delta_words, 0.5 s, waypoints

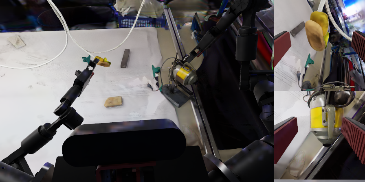R 296 631 736, -21 94 27, 77 -1 64, 64. L -236 664 713, 17 27 95, 45 -88 17, 85. Camera 1054, -1 78 63, 100 1 0

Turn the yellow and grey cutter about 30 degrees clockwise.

R right 30 up 3 away 2 ccw 1 open 1 L right 0 tipaway 0 open 1
